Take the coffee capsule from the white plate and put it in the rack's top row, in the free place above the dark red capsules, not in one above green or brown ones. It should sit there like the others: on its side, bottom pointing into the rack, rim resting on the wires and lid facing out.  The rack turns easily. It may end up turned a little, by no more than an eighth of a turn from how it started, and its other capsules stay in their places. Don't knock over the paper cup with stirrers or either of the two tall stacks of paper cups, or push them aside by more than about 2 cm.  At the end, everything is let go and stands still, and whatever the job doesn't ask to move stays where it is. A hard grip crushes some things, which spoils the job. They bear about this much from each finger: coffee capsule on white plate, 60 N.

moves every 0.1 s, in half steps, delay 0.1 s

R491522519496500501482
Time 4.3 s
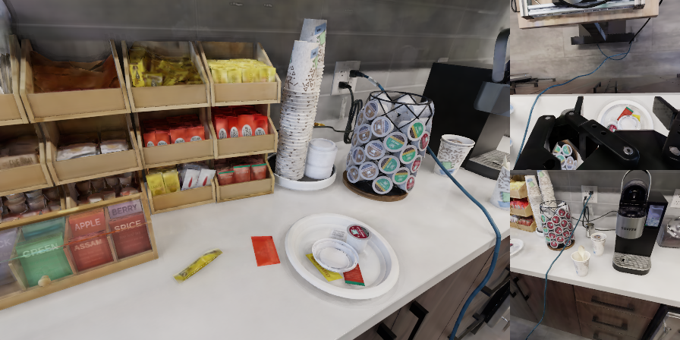C528 R577513306524597494411519458088e652435234

R485542538494498501482
R485542538494498501485
R483552552492498501500
R482558562490496501500
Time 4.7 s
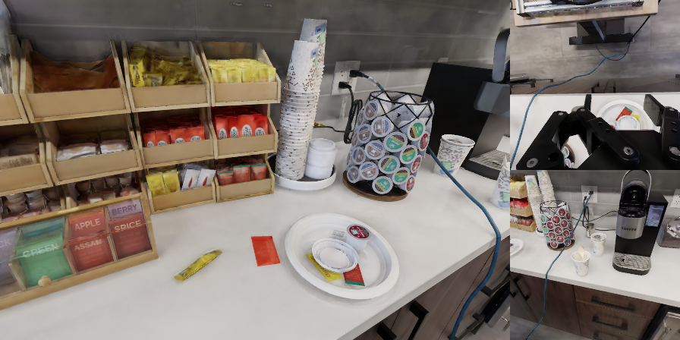C528 R575518308524597491411518458069e649434238

R476562572490494503500
R480546562492496501500
R477548564492496501500
R475548567492494501500
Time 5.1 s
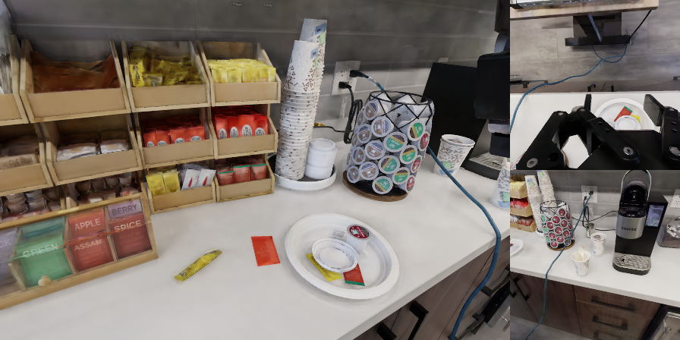C528 R573527315523596487411515456069e644433247

R472556573490494503500
R476544561492494501500
R475548565492496501500
R473550569492496501500
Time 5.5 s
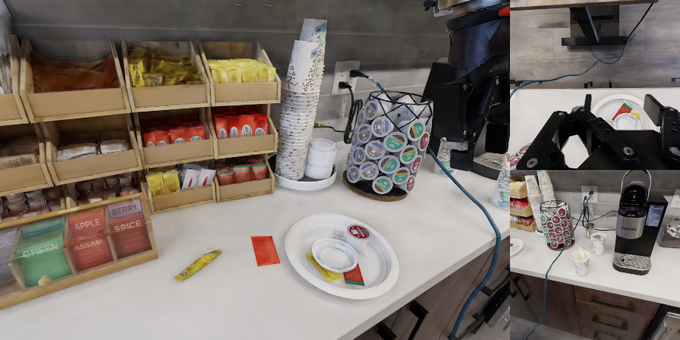C528 R570536323522596482412512454069e639434257

R470556577492494503500
R475546565492494503500
R475550567492496503500
R475554569492496501500
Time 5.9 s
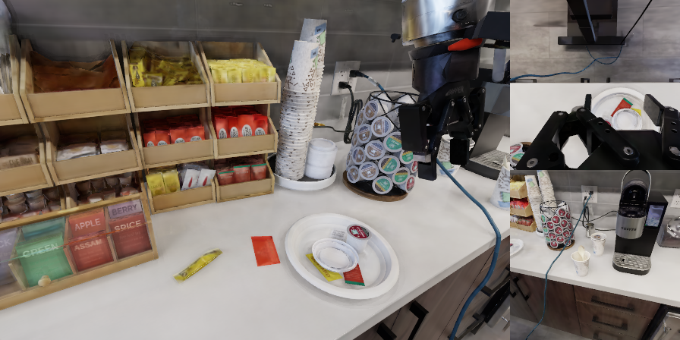C528 R567544330522595478412509453069e634437268

R472558577492494501500
R476548563492494501500
R475552567492494503500
R472556571492496503500
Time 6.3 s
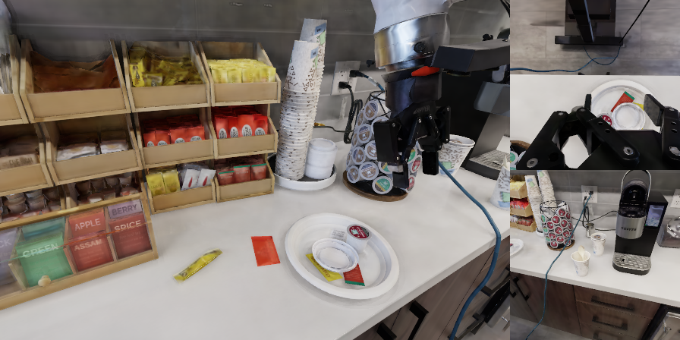C528 R564552338521594474413506451069e629441278

R472560577492496503500
R477548566494496501500
R475554567494496501500
R475554565494496501500
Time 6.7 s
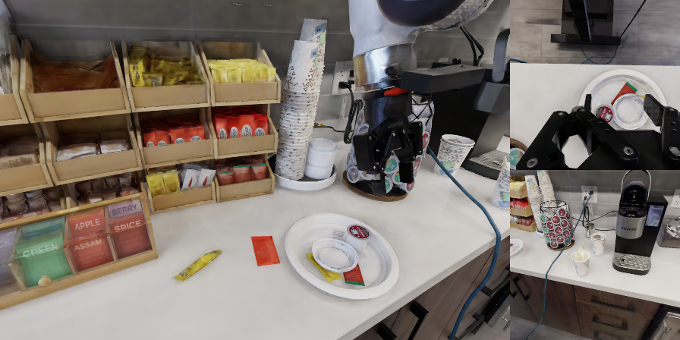C528 R561561346520593470413503450069e625447288

R477554564494496501500
R480550560496496501500
R486534547
R489526541
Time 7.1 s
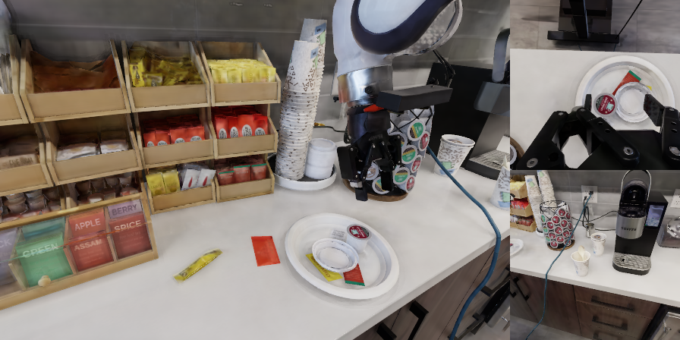C528 R558569352520593468414501450069e621454296

R491520537498496500500
R494518533
R496516532
R498514528
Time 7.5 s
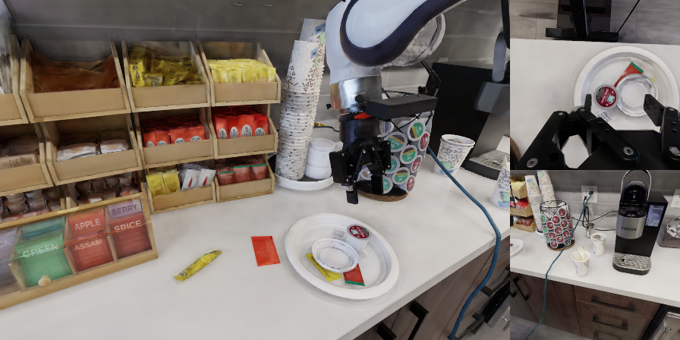C528 R556573356519592467414500449069e619458300

R499512526
R499512524
R499510524
R501508520
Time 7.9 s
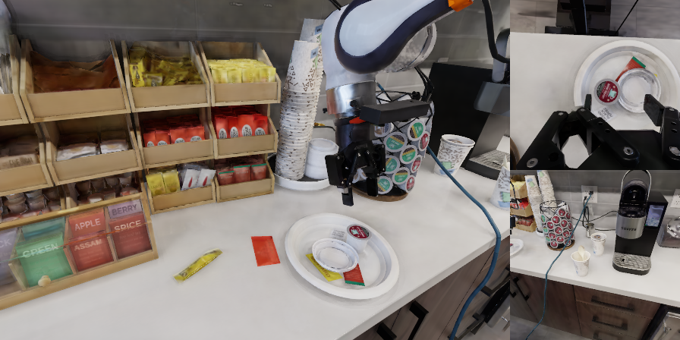C528 R555576358519592467414499449069e618461302

R504502517
R504498515
R504496513
R505494511
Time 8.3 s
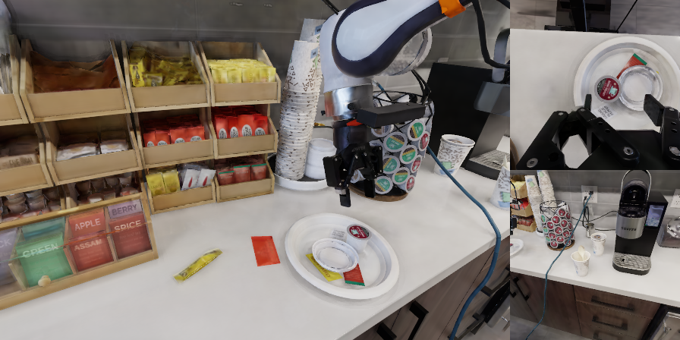C528 R555577359518592467414499449069e617462303

R507496511
R507496507
R503498504
hold
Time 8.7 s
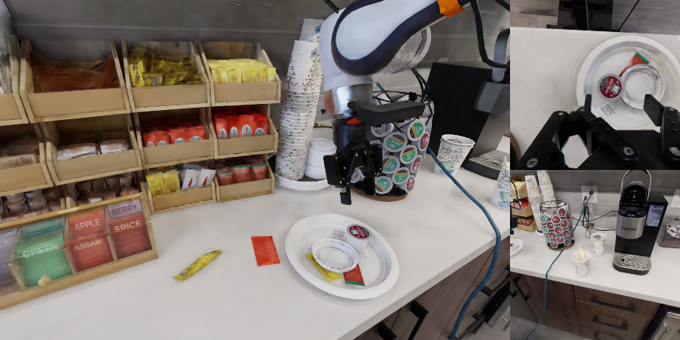C528 R555576360519592467414500449069e617463304

hold
hold
hold
hold
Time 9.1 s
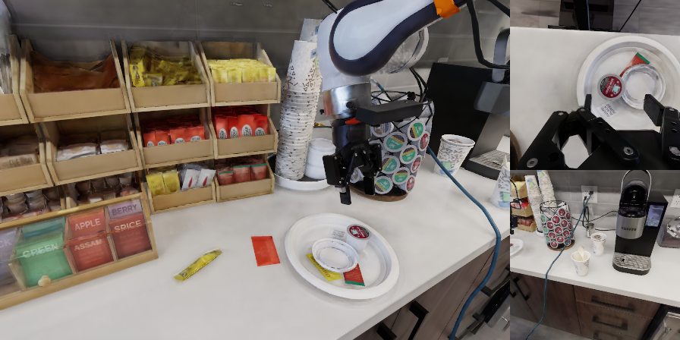C528 R555576360520592467415500448069e617463304

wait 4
R505526491
R506550485
R506554485
R506562485
R506558487
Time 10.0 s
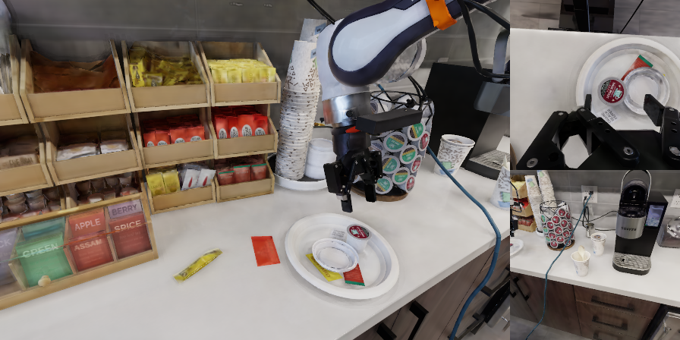C528 R556581359521591465415500448069e616464305

R504552486
R504544488
R503536490
R501526494
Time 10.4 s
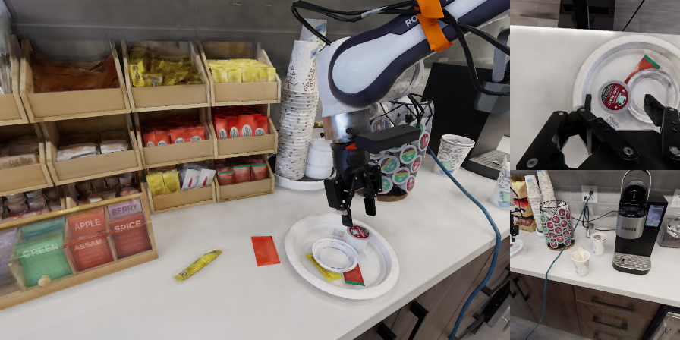C528 R557588357522591465415500448069e616466306

R501522494
R501522494
R501524494
R503526492
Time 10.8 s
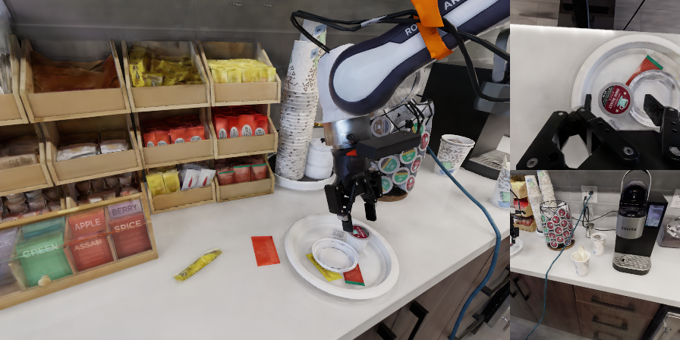C528 R558590356522591465415500447069e616467306

R503526492
R501522494
R500516498
R498510500
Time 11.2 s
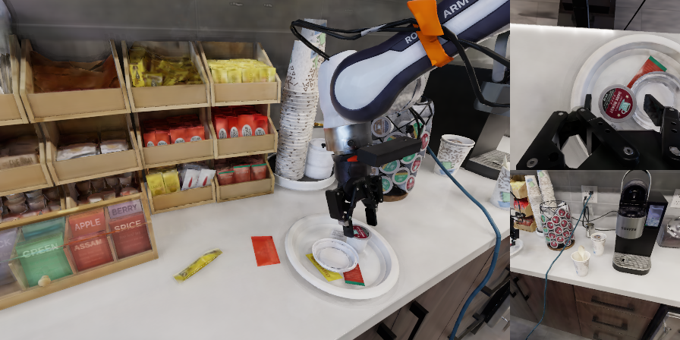C528 R558593355522591465415500447069e615467306

R498508500
R498508500
R498508500
R500506498
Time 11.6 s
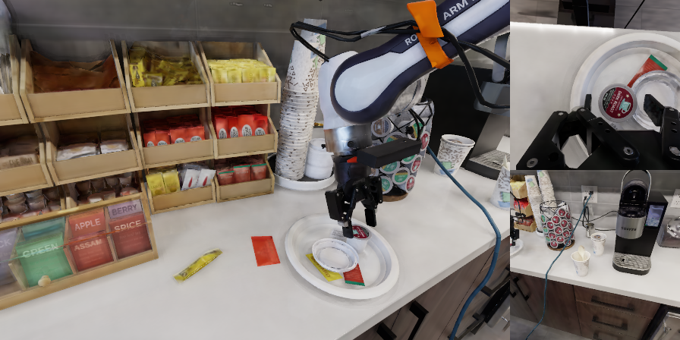C528 R558593355521592466415500447069e615467306

hold
R503498496
R502494498
R502492498
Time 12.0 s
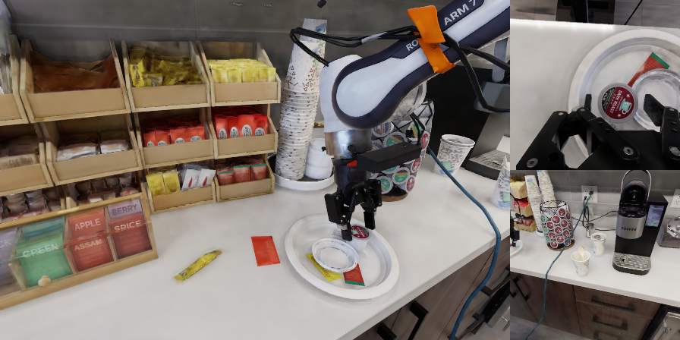C528 R558595355520592467415500448069e615467306

R502490498
R502492498
R500496498
hold
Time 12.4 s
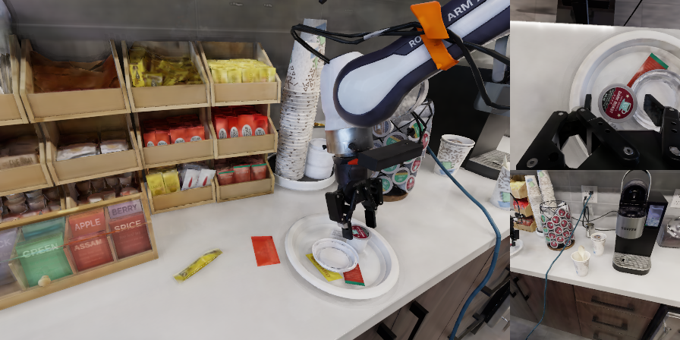C528 R558594355520592467414500448069e616466306

hold
hold
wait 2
R500502502498500500460
R500502502498500500460
